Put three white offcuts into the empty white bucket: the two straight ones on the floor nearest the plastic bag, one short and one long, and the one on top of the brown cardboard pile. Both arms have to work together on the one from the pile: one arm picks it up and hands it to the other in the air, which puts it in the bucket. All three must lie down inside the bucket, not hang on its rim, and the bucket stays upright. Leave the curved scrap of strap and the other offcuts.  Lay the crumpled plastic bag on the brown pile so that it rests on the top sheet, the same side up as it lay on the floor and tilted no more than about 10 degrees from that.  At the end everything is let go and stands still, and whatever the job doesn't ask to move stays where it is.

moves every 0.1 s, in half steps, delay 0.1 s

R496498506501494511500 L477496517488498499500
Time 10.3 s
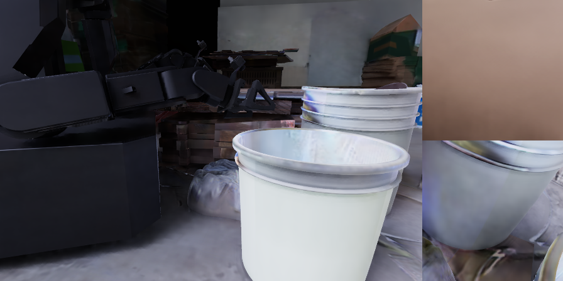C514 R532515388590538521533473410099e422509340 L504487500589538523510533406099e391506499

R492496512500488520500 L456492533477498497500
R501480511499486518500 L436484553477494497500
R508468512499484516500 L434478557477494497500
R507470510500486513500 L444476545480494496500
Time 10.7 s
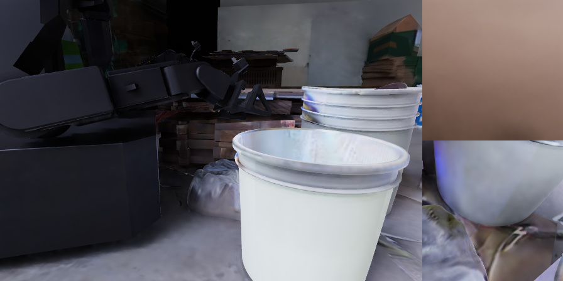C514 R529517391579554529546480413099e425508337 L494486506590541515511513401099e383504500

R504476509500488513500 L444476545483492497500
R499482512501488517500 L445472543478494499500
R503478512500488515500 L443468548482492499500
R505480511498488514500 L446456546485488500500
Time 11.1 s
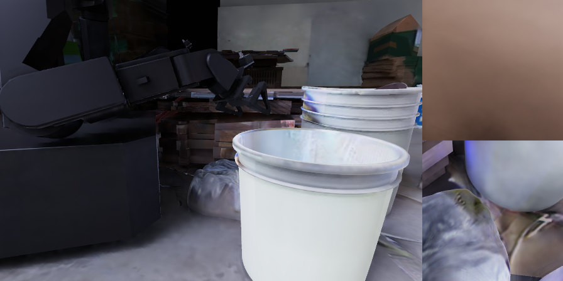C514 R528516393567565535555488418099e432506335 L484482515589543512515497401099e374502503

R503486512496486515500 L446454540483488501500
R500492515497486517500 L449442538485488500500
R503494507498492510500 L464462527494492501500
R504504509495492509493 L472456526496490500500
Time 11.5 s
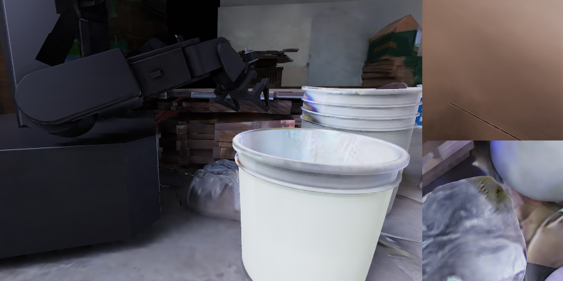C514 R527514396557572539563493423099e438505335 L475475522587546514523485404099e371499506

R495514513492488517493 L465454529488486508500
R499514518491488519495 L462432537491484504500
R506504508493492510500 L481442522498492496500e494464555
R500518515491490513492 L488456532495486502495e497452572
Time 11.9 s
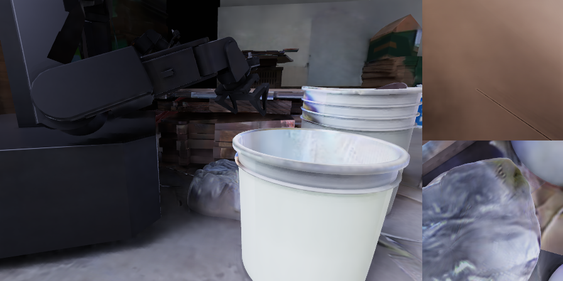C514 R526517399545580539569496428092e444503336 L469466528585550518533477408099e373495512

R491536519481484522492 L484472547488480521495
R498524521489488514495e545482493 L497468532495488509500
R502528523488490512489e548480494 L520480539498486505492e521448565
R492550517475484518489 L523514555489476520492e522432578
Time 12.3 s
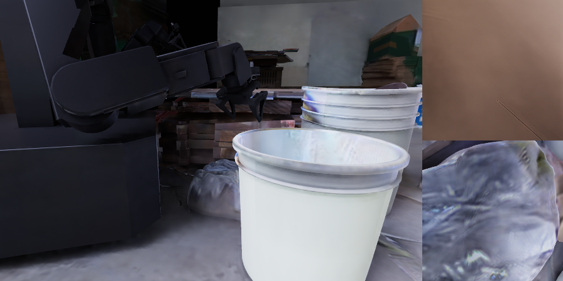C514 R523524402532589533575497434079e450502336 L468462535578559523546472416091e376487525

R497536517484490514494 L520508548498484519495
R499532522488490512490 L531508545495484513491
R491542528481486517490e547482516 L534526550490478518491e537442553
R494536531485488516494e551478512 L535518548491484515495e528430557
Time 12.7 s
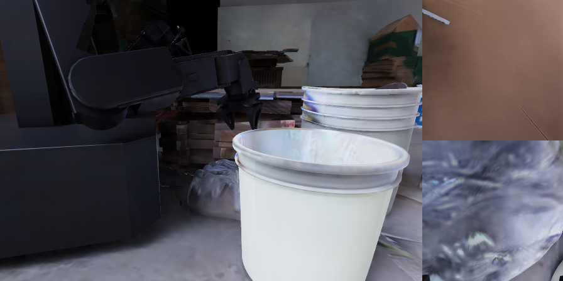C514 R521533405519596523580498440062e457499337 L473465544567569529560474424078e381477535

R497530523487488510492 L528512556498482519491
R498536510483492512492 L535522557491476519491
R497532512487494510495 L533520549492480517494e543446537
R501512517495496504500e531482501 L528516557495478518491e539430542
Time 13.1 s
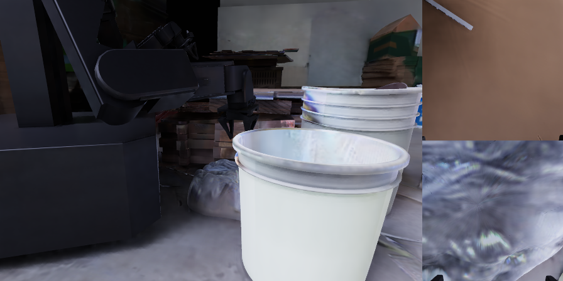C514 R520540407510599514584500445054e464496340 L479468553555576534572478434069e389466543

R503498512e528478489 L529520564495476522491
R508492499 L529514555494480516494
R511494491 L526518556495478518491e546440523
R504494500 L528524562492474521491e557428524
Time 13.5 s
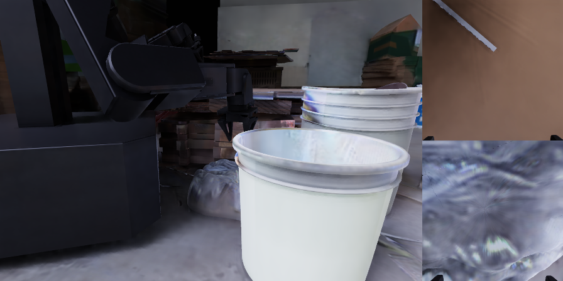C514 R520540409509599513584499447054e468494339 L484472561541584535581484444056e398456549

R503494503e521478484 L525510559497478517495
R503494503e527474481 L520510554496478515491
R508496490 L518520549494478516491
L523514546493480514494
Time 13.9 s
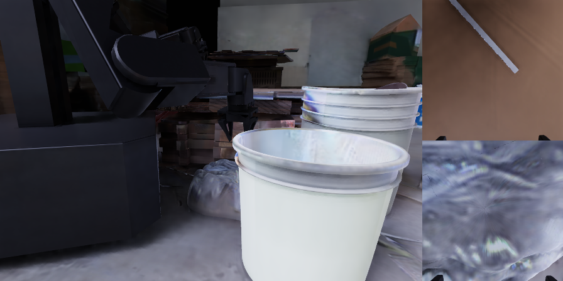C514 R521540408509599513585499447054e470491338 L489474571526589539590493456042e407447551

R497500503 L520512535493484510500
R497502503e520478486 L519518522495488509493
R495502504e524474485 L517516514494490507493
R502498495 L517510512494492507500e530472499
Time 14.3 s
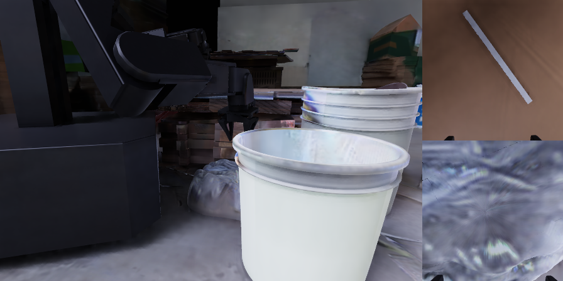C514 R520541409509599513585500447054e471490337 L492475577518591538593497464035e413441552

R504496498 L515508513496494506500e527470501
R501496502 L510502517500494504500
R502498504e521476488 L506506517498492505500
R503498501e525472487 L509508511496492506500
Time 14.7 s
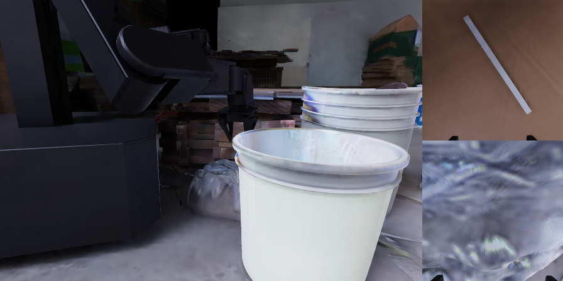C514 R520540410508599515584501446054e473488336 L493476580513592537595499468035e417437552

R503500492 L515506504497496503500e523476498
R496502500 L512502501e515478500
R493504503 L502496504
R493506503 L500498504
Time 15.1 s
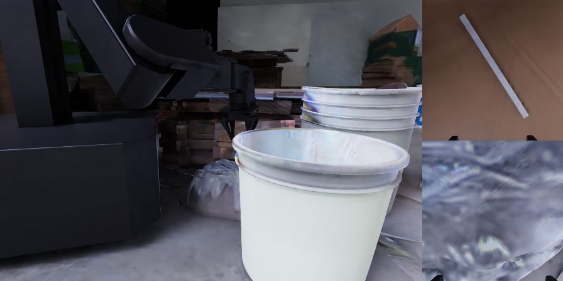C514 R521539408510599513584499446054e475486335 L495477580511593536595501469035e420435551

R494506501
R497504499
hold
hold
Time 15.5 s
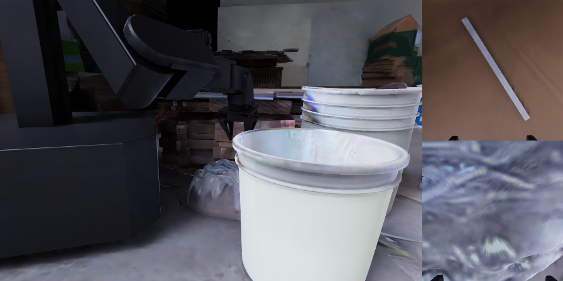C514 R520540409509599513585500447054e476485335 L495477580511593536595501469035e420435551

hold
hold
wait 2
R502510504500510500500 L502510499496490500500
R503522507500520500500 L504520500491482500500
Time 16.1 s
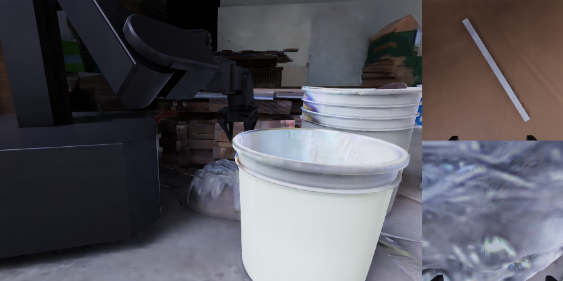C514 R521540408510599513583499444054e475486335 L494477581510593536596500473035e421435551

R498538514500528500500 L510532498487476500500
R489552525503532503500 L516540493483474501500e546496486
R479564523502532505500e482530537 L515540495483472501500e548492485
R482566515499534507500e483526536 L510530507490470502500
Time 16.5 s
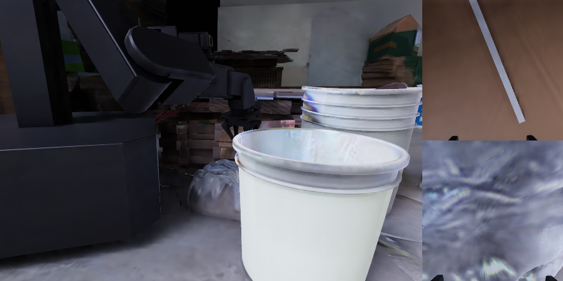C514 R523546412515598513568499426054e474489340 L496484580505596527600498491035e427436549

R486560513498530505500 L509538500486470502500
R484556523500530504500 L510542498483470501500
R479556516500524504500 L513540499483468501500
R482554508500516504500 L511536499483468501500e552496474
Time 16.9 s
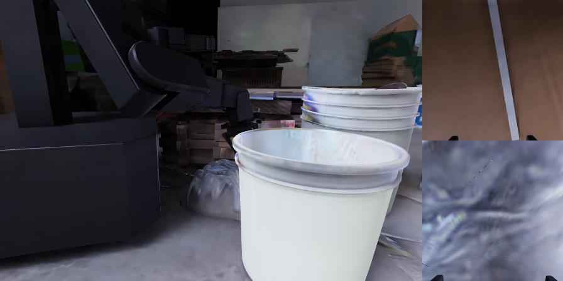C514 R524554414517598509552499415054e472493346 L497491581499598517599499513035e436436545

R485550500498510505500 L510544498487476501500e542502476
R486548498498506505500 L501544506497484503500
R483548501 L499544498494492501500
R481548502 L499540492494498501500
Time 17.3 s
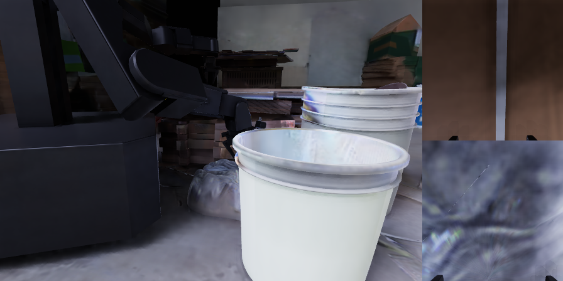C514 R525560414518598508548499412054e471495350 L499497582499599511597499526035e442437542

R478536501500502504460 L499530492
R478524501500500504460 L502522490
R481516502500500504460 L504518489
R483514501500502504479 L502520490
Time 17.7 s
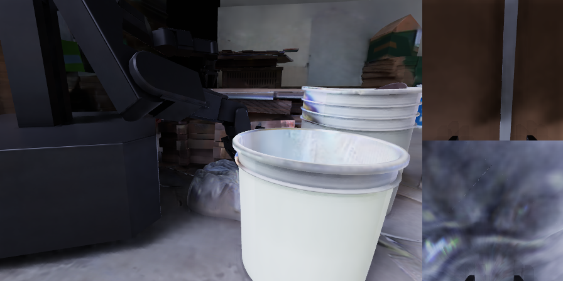C514 R524563414518598508548498412008e470495351 L499500582498599511596499526035e442439541

R483514501500502504492 L503522492
R484514503500500504492 L502522490
R485512505500500504492 L504520489
R490508502 L500520491
